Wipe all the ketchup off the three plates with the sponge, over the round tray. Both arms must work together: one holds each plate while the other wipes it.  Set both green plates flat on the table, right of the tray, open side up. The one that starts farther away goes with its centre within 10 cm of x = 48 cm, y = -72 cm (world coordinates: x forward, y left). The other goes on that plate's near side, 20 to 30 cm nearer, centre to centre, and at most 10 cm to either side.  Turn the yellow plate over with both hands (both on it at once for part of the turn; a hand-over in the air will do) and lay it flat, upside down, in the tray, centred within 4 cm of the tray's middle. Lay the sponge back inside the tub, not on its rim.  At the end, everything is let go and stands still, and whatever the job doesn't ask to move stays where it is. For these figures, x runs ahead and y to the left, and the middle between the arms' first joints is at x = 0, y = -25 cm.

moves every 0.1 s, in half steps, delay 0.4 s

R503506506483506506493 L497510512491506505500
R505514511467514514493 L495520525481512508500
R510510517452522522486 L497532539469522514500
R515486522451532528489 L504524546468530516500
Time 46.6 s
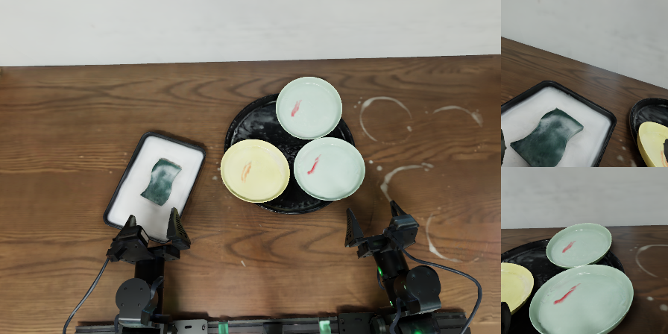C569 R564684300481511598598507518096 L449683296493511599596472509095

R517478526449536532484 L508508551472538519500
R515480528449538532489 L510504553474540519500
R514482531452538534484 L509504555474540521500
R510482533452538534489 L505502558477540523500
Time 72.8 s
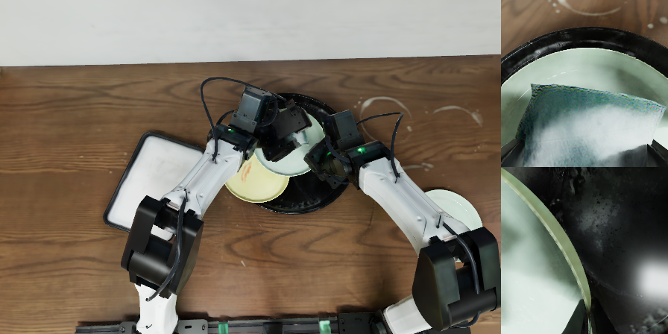C569 R540706332478592531567538436004 L527696348568566532538506408058

L513524494494502501490
L514524496494502501490
L514520496
L510512499
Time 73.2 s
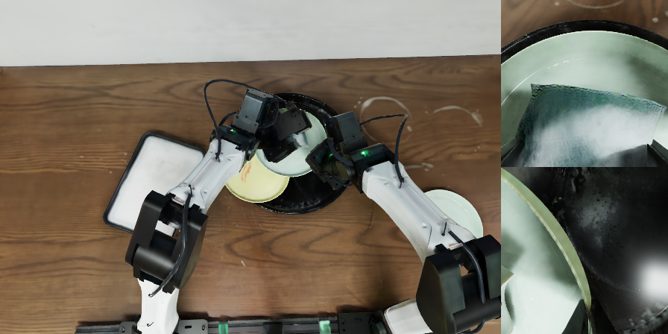C569 R541704330478592532566538436004 L528699349567567532539505408058

R497496504 L506502501
R495494507 L504498502
R495494505 L504498502
R495494505
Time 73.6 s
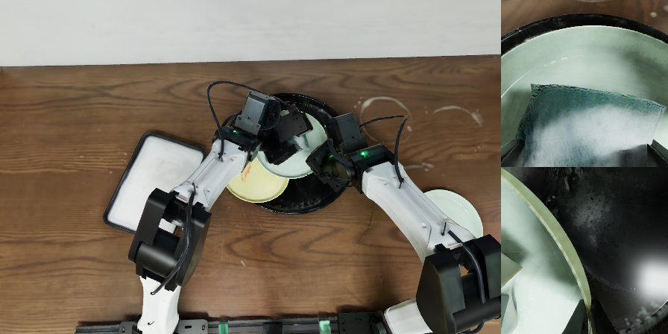C569 R541705330479592532566537435004 L529702348567568530538503408058

R497494504
R497494504
R497494504
R495494505
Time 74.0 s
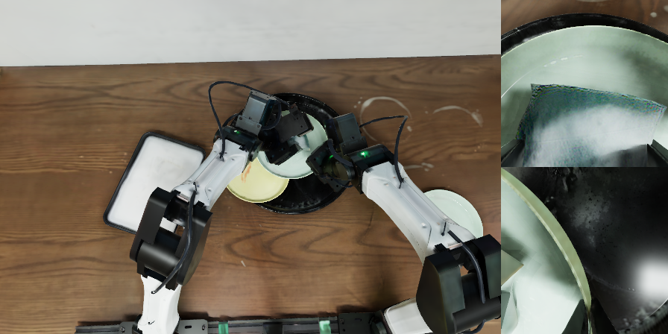C569 R541705330479593532566537435004 L529702348567568530538503408058

R495496505
R497496504
R497496504
R496496502
R496496502
R498496502
R498496502
R498496502
R498496502
R498496502 L498506518
R498496502 L495512539
R498496502 L487520540
R498496502 L478530531
R498496502 L469532510
R498496502 L463532496
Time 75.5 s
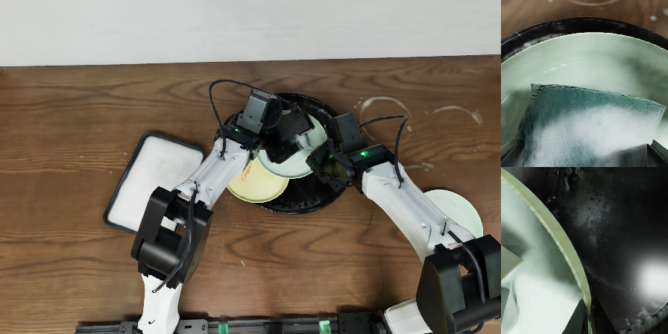C569 R541705330479592532566538435004 L530701350568567530537503407058

R496496502 L467534476501496506490
R496498502 L470536453499494508490
R494496503 L475536445495494513490
R497496506 L481538446490492515490
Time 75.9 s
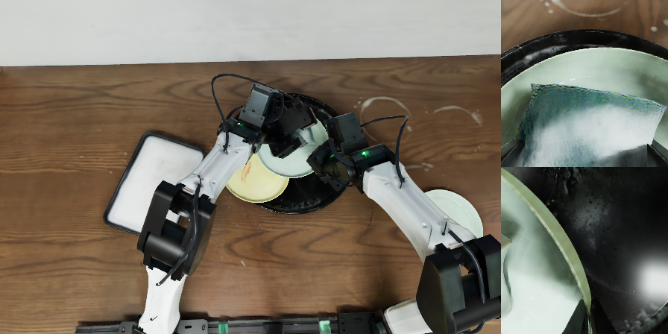C569 R542705330479592532566538435004 L532701352571565528535502406058

R501496508 L496540452490492515490
R501496508 L507538455488494516490
R501496508 L506536469488494514490
R499496506 L506532481486496514490
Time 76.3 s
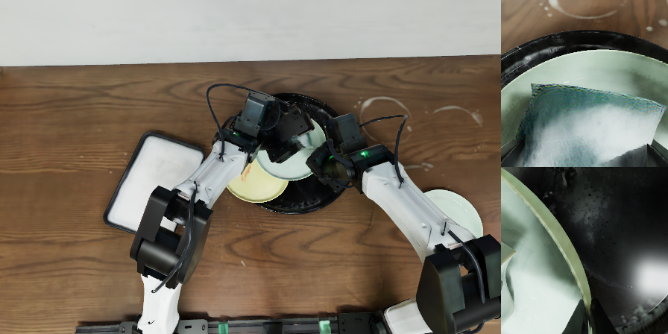C569 R541705329478593530568537436004 L531701349572563531536505407058

R497496506 L500528500485496512490
R498498502 L498528518489496511490
R502502496 L486532534491496511490
R499504494 L473532548493496511490
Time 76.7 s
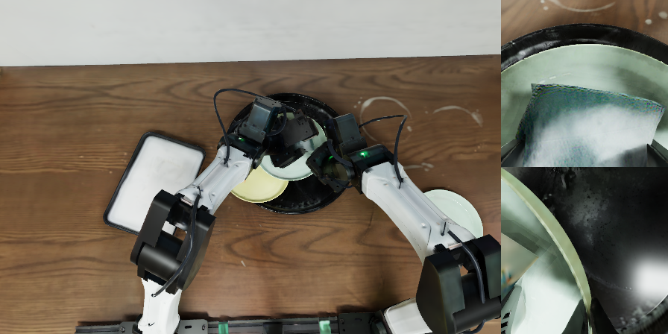C569 R541705329479593531568537436004 L532702346568566532537507407058

R499504492498494498498 L461532545495496513490
R497506490498492498498 L454534540497496512490
R497506490498492498498 L452536520499494512490
R497506490498494498498 L456538503499494512490
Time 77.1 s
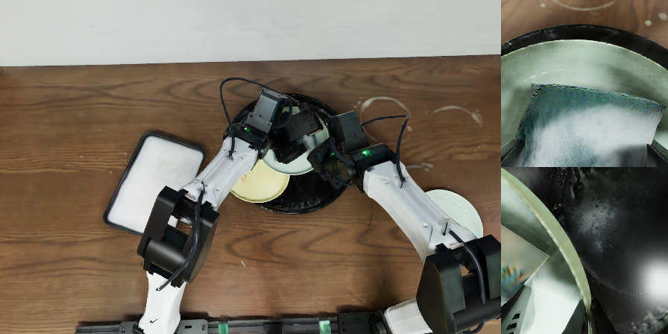C569 R542704332479592534564539434004 L535701349567569528536503407058

R499504492 L469540480499494512490
R499504494 L479538460497494512490
L476500465498492514490
L471462473496492515490
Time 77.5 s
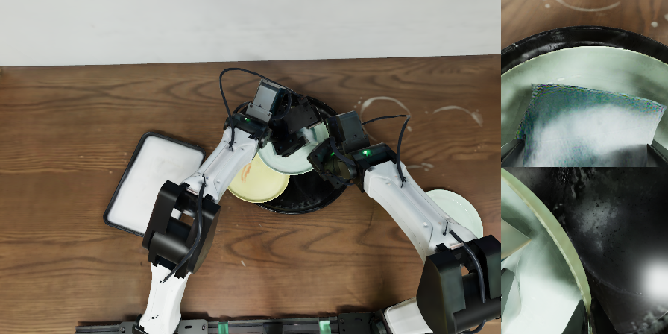C569 R541704332478592534565540435004 L534701352567569526535502406058

R504500503 L465428474497494510490
R511502507502506496498 L464394482505496505490
R514504502499506494498 L450382488510496503490
R516508498497506494498 L437374495518496498490
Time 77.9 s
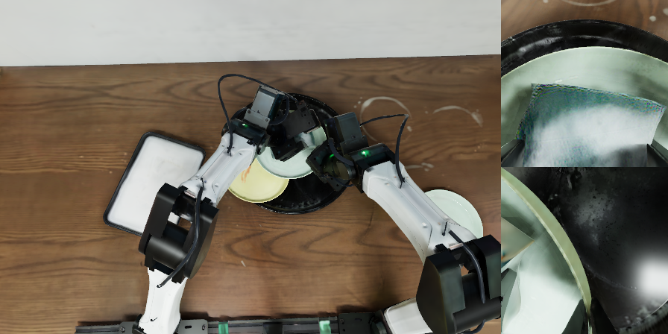C569 R540704330476592531567539437004 L532702348564572526536501407058

R542510499497512494498 L429392492522492497490
R565510502495518495498 L418418488518486498490
R612512507494530497498 L399452464510480499490
R644518507490540497498 L381472450506474501490
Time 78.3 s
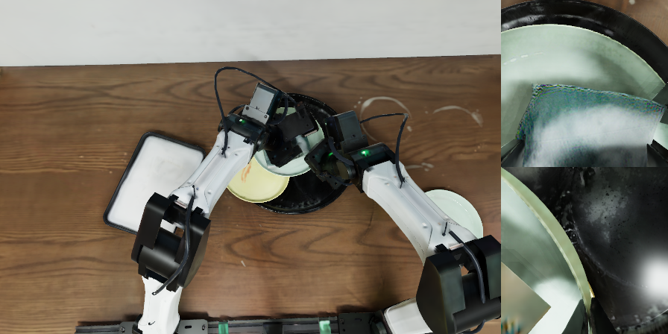C569 R539703331474591533566541438004 L528696342561576520536496407058

R659522503488542499498 L368474443506470501490
R657526497486542502498 L365468446508468501490
R653526498486540502498 L367468446508466501490
R647526502486538504498 L369474445506466501490
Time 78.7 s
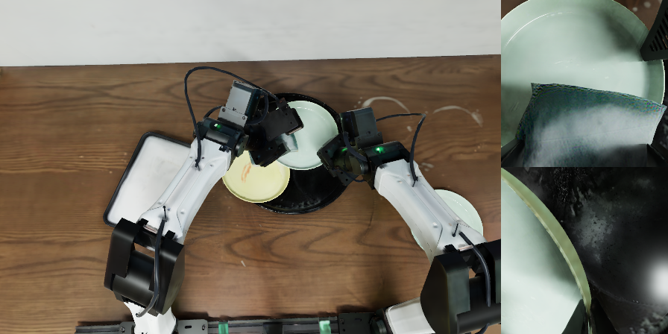C569 R550702334478590537559542431004 L517686339561574528541501409058

R644524511489536505498 L373480445506466501490
R643530515487536508498 L376486444504468503490
R638540510485532508498 L416490458502478504490
R632546510487530508498 L455494475502488504490
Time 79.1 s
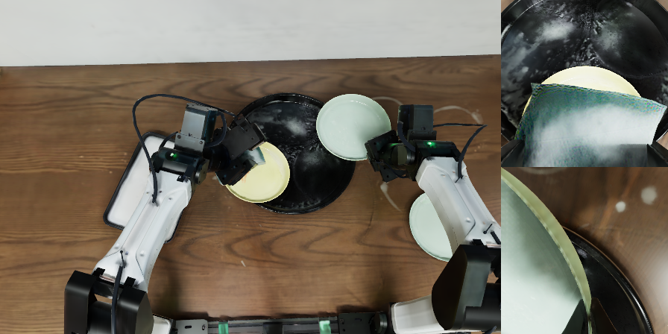C569 R578702336489592539537540416004 L497684330557573538554501416058

R616562508489522507498 L480498486
R599576506489516507498 L482502486
R579594503489506507498 L482502488
R565602504491500507498 L482502486
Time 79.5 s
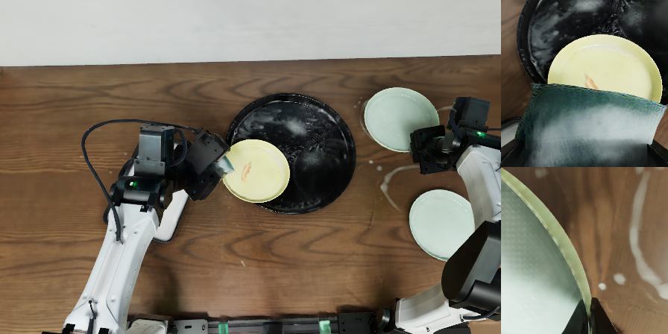C569 R607702341498592539513539409004 L481681323551572547566502425058

R540600499491496505498 L485498492
R520594496493494505498 L487496495
R503584492493494505498 L492498499
R494584483491494507498 L496502498
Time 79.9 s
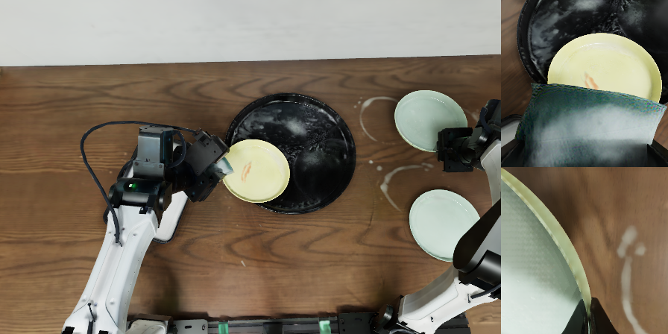C569 R623711342500593537503537407004 L481682322550573546566502425058

R488580471485496510498
R484576466483496512498
R484566466485496510498
R486562465485496510498
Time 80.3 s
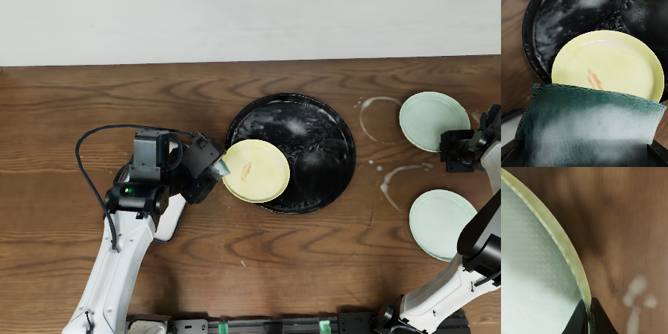C569 R628716346502591540505540409004 L479681322549573548567504426058

R486560467485496510498
R486558469485498510498
R486552471487498510498
R490532481491498505498
